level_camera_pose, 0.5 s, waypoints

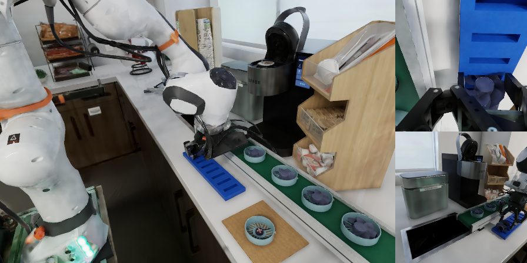R -36 457 674, -23 88 42, -87 0 -49, 50. Camera 488, -5 48 88, 100 10 0
R491614419477588542413500451050

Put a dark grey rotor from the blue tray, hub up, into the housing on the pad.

R492600417478589539412499452010
